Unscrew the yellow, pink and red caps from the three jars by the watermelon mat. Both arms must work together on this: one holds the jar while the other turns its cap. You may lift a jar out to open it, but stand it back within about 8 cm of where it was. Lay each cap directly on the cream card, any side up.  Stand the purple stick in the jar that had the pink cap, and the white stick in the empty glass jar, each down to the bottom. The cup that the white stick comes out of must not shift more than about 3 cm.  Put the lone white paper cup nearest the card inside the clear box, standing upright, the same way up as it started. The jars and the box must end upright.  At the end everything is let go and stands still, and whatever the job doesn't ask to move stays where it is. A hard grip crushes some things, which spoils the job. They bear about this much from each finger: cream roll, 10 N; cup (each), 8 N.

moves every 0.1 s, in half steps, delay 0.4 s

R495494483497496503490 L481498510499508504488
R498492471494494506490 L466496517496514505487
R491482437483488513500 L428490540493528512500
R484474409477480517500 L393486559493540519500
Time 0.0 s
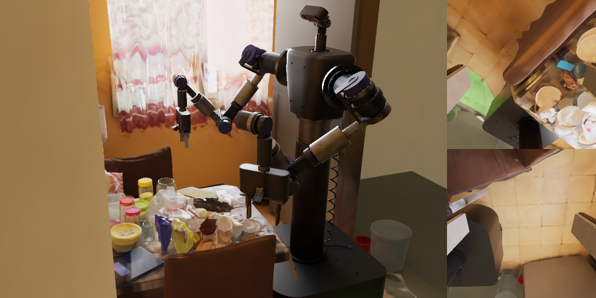C520 R453696806502600501469500595089e505680832 L534681577501600500412501548089e560670624

R482468398474478520500 L379484569493546521500
R481466393473478522500e508504471 L377484568490548522500
R483468389473478522500e511504474 L377490570491546520500
R484468392473476522500 L378496573493546521500e503502497
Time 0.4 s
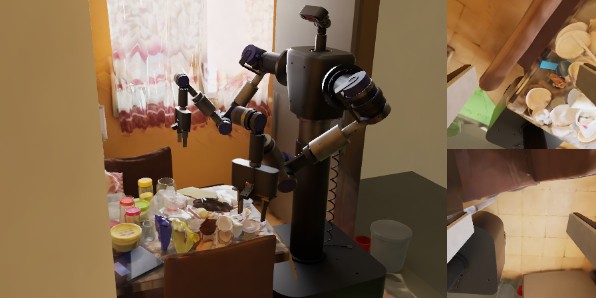C520 R450693795494599491461506592081e505680828 L522679584493600498422496562078e558668630

R489468390473476522500 L377502575493546521500e507510479
R496470388470476523500 L381510572491544518500
R504474389470474523500 L382516574491542518500
R512478390470476523500 L382520574491540518500e499502474
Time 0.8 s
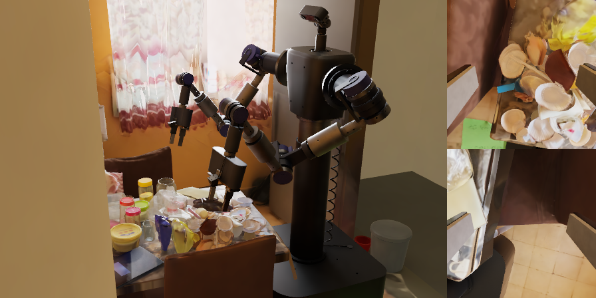C520 R444684771479593468444516581080e507681820 L493676601475597498452490587078e557665639

R519478388468476523500 L383524577493540519500e493500459
R527482389470474523500e559518496 L384526575493540519500
R538486390470474523500e563518502 L384530573491540518500
R545486393468474523500 L384528575491540518500e471474468
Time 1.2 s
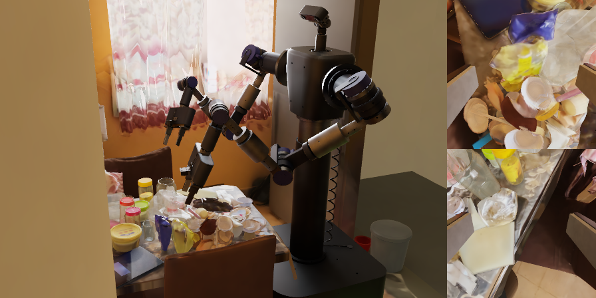C520 R443676746471577443426519564080e514683814 L466678618460592503486490599078e557665637

R549490394468474523500 L397542561495528513500e471472464
R553492396470474523500 L410556542495518509500
R551492399471474521500 L445548523497510503500
R550492403472476520500 L473538505
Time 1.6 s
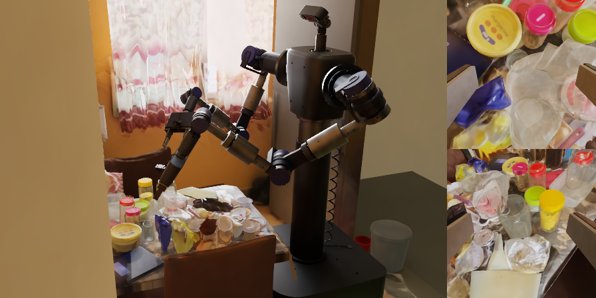C520 R448669721471554421411514543080e527687811 L440684636450585514520496598078e553663633

R537498433481484512500 L488520498e496496477
R523500459489490507500 L499506496e499500472
R512504483495494502500 L503504491
R507508498 L503506492
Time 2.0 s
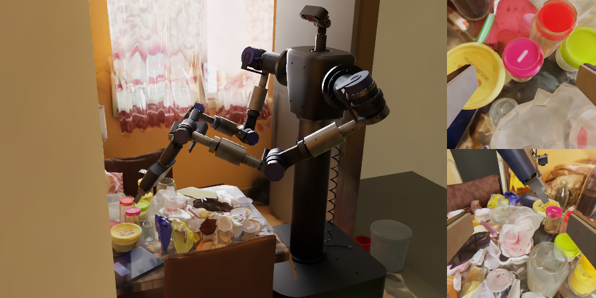C520 R458665698480529406402503521080e538689809 L424694645447583519533500595078e548657629

R504508501 L502506494
R504508501 L503504492
R503508503 L502502494
R503508503
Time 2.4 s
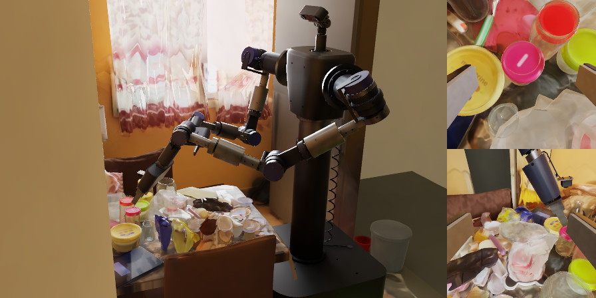C520 R462665690486520403401499514080e540688807 L422694646447583519533500594078e547656626

R502504501
hold
L495512502
L487524506
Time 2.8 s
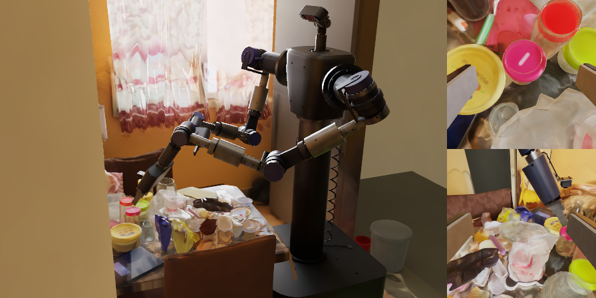C520 R462665690486520403401499514080e540688807 L423695645447583519533500595078e547657626

L479542511
L471556515
L474548512e488484493
L480534508e487484489
L486524503
L491514501
